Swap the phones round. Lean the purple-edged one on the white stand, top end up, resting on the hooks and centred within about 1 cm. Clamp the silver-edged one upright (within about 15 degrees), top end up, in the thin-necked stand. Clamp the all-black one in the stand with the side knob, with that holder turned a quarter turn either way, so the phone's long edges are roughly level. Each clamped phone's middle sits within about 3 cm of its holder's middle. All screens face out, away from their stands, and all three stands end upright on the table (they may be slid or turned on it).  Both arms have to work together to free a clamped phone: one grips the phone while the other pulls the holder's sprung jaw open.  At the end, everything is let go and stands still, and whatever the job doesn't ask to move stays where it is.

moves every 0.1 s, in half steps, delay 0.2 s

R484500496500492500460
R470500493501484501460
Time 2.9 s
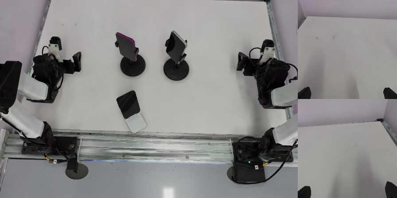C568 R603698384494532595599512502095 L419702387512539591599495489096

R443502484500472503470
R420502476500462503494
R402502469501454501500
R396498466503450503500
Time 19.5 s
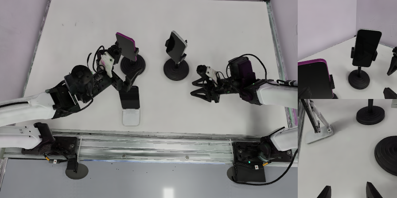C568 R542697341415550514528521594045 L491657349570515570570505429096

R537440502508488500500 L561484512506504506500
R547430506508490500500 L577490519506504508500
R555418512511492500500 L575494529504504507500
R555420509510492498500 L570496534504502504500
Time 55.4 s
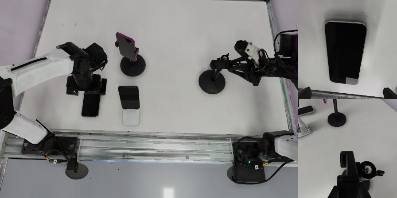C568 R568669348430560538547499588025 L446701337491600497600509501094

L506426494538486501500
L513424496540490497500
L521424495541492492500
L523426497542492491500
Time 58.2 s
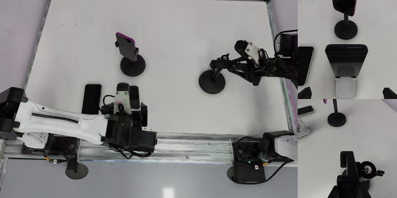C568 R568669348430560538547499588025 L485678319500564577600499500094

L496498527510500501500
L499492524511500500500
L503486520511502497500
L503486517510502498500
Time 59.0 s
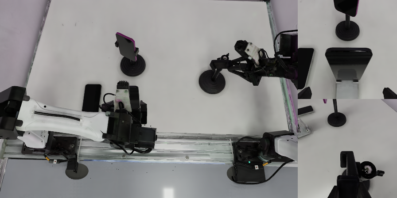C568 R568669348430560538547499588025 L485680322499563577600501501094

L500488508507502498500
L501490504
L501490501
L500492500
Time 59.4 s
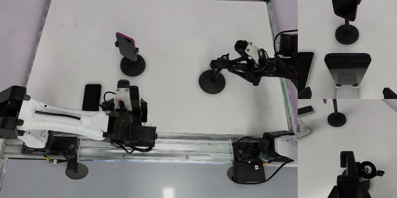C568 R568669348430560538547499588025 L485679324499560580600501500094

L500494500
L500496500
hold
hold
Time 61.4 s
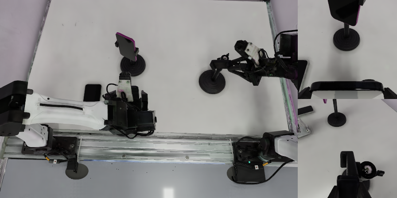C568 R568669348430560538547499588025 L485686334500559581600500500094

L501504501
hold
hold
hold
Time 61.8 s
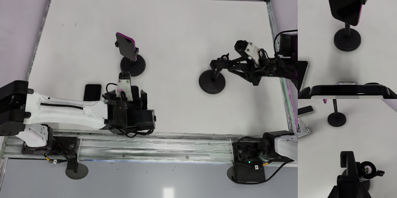C568 R568669348430560538547499588025 L485686334499559581600501500094

hold
hold
hold
hold
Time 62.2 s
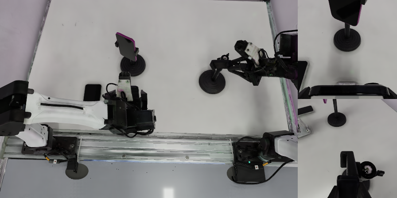C568 R568669348430560538547499588025 L485686335499559581600501500094

L500502500499500501466
L500502500499500501466
L500502500499500501477
L500502500499500501489
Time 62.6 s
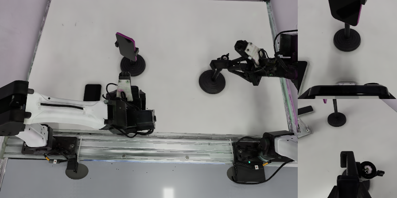C568 R568669348430560538547499588025 L485686335500559581600500500078

L500502500499500501489
L500502500499500501489
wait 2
L499502499
hold
L494496500499500504490
L492490500499500507490
L489476503499500507490
L487460504499498507490
L494438503
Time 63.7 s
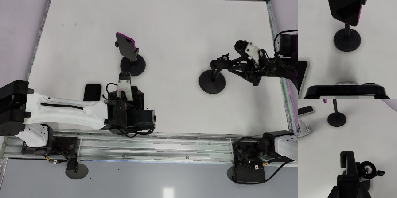C568 R568669348430560538547499588025 L485686335499559581600501500072

L506420500500500497490
L530410490500506486490
L548410482500512480490
L568416476500520475490
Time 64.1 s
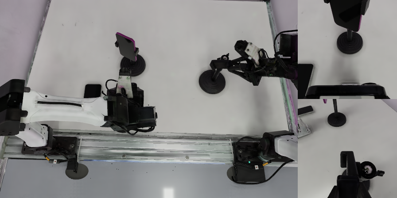C568 R568669348430560538547499588025 L485681335496559581600505501072

L583422472500524472490
L591430469500528469490
L577442475498524470490
L579446479498522467490
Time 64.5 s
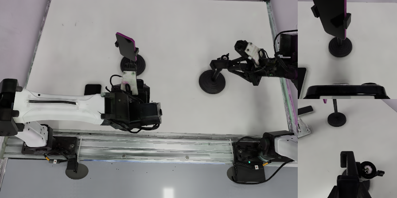C568 R568669348430560538547499588025 L492672334505559581600499494072

L580446483498522467490
L590440482499526463490
L599434482499528460490
L600436483498528459490
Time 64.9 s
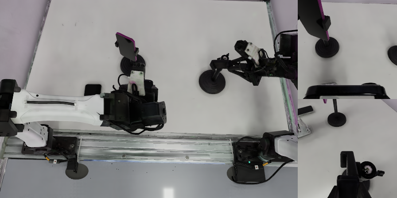C568 R568669348430560538547499588025 L500669332516559579599493485072

L599436484499528458490
L599436487499528458490
L600436486499528458490
L610438490501534453490
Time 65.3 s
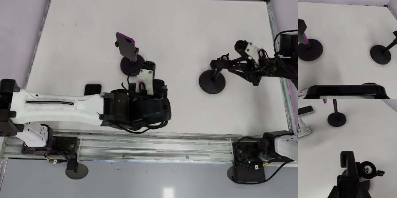C568 R568669348430560538547499588025 L510666331530557576595484474072

L620438494504538450490
L603446497502532455490
L603452497505536455490
L605456493506540453490
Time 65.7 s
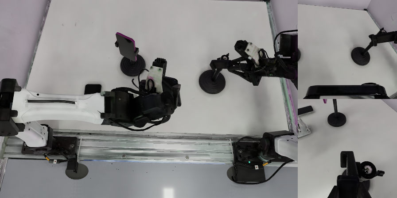C568 R568669348430560538547499588025 L521661330547552571588472462072

L614450491511544446490
L620442491512548442490
L619432487513550438490
L614422483516552435490
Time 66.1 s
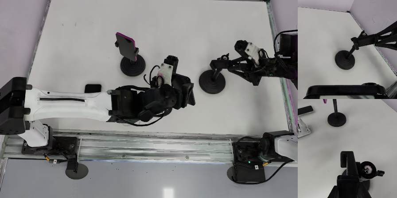C568 R568669348430560538547499588025 L532662331562544564578463450072

L606424480516550438490
L596432479517550439490
L583442486515544447490
L575448495515540453490
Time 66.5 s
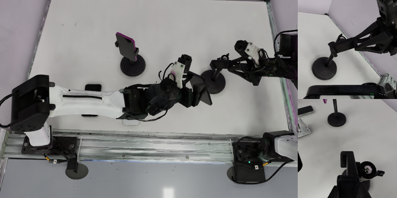C568 R568669348430560538547499588025 L545663332579531553561454436072

L561442506512532459490
L554428511511526460490
L550406509512522459490
L545390505511518457490
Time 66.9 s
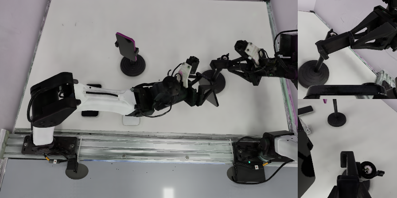C568 R568669348430560538547499588025 L553671335586526544551452428072

L540388502512516459490
L534396499511516463490
L533404501509514465490
L528408500509514467490
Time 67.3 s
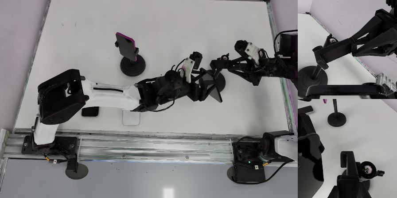C568 R568669348430560538547499588025 L556670339588523542547451427072

L528410500509512467490
L528408500509512467490
L527408495509512467490
L525408491509512467490
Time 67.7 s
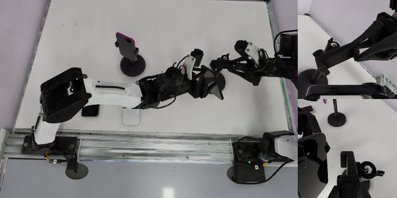C568 R568669348430560538547499588025 L557670341588522541546451426072

L522408488509512467490
L522408486509512467490
L522408486509512467490
L522406486509512467490
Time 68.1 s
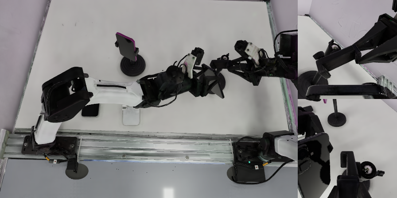C568 R568669348430560538547499588025 L558670342589521541546451426072

L518410487508510469490
L513426490508508474490
L506450491505504480490
L501466496504502487490
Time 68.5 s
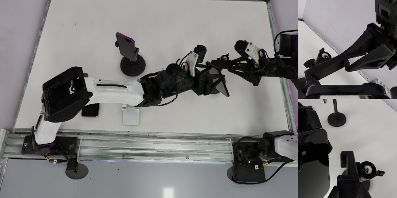C568 R568669348430560538547499588025 L560664341591514538540449424072

L500476497503500491490
L499488499
L499494499
hold
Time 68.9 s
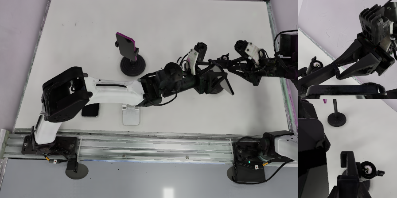C568 R568669348430560538547499588025 L561659341593507537535448422072

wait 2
L504502510
L509504522501498499490
L513502532
L516508541
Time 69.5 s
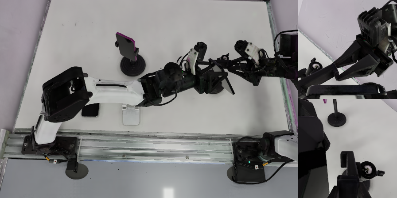C568 R568669348430560538547499588025 L561658341593506537535448422072

L516522544
L515530539
L512532528497500506490
L509534517499500507490
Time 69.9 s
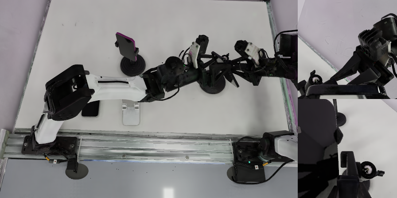C568 R568669348430560538547499588025 L563654345592502538533448422072

L504536513497500509490
L500536514496498507490
L496538516496498507490
L495540517494496509490
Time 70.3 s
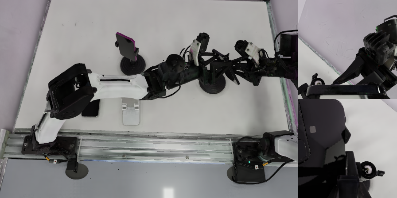C568 R568669348430560538547499588025 L563655347592501538533448422072

L490544519494496509490
L489546520493494510490
L486550523493494510490
L486550523493494510490
L486550520493494510490
L489548517493496510490
L490548513493496510490
L490548513493496510490
L489548514493496510490
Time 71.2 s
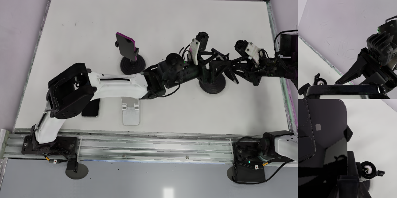C568 R568669348430560538547499588025 L563655348592502538534448422072

L490542513494496509490
L496530510494498506490
L499522507
L500518506
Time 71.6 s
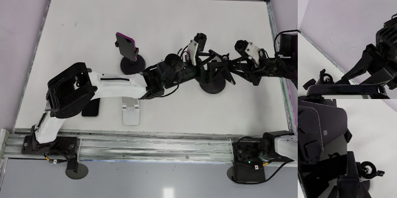C568 R568669348430560538547499588025 L562658349592505539536448423072

L500518503
L500518503
L500516503
L500514503
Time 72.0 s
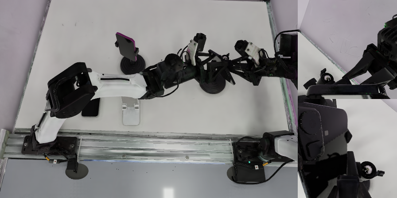C568 R568669348430560538547499588025 L562659349592505539536447423072

L500508503
L499504501
hold
hold
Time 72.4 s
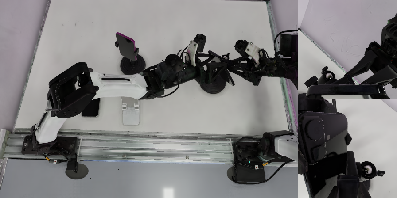C568 R568669348430560538547499588025 L562660350592506539536447423072

R500494497
R503490497503498500490
R506484497
R508478497506500500490
R511474497507500501490
R511468497507502501490
R513462496510502501490 L500492500
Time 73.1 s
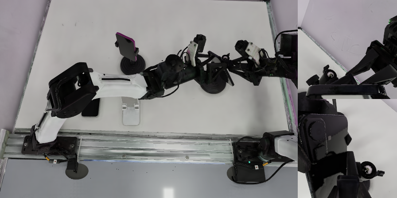C568 R568669348430561538547499588025 L562661350592507539537447424072

R514458497510502501490 L500494500
R514454497513502501490 L499494501
R516450498514502503490 L499496504
R516452498516502501490 L497500506
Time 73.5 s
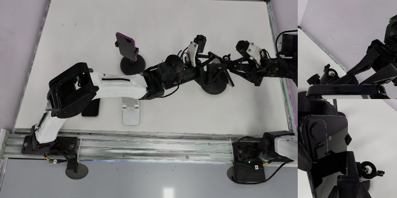C568 R569668347430561538547500588025 L562661349592507538536446424072

R517452500516502501490 L497502509
R518452501514502500490 L496504510501496504490
R518452501514502500490 L496506513501494504490
R518454501514502500490 L496506513501494504490
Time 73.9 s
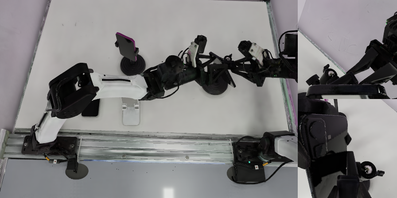C568 R570667346430561537547500588025 L562660348593505537534446423072

R518454501516502501490 L495506511501494504490
R518454501516502501490 L495506511501494504490
R518454501514504500490 L495506511500494503490
R517454500514504500490 L495506511
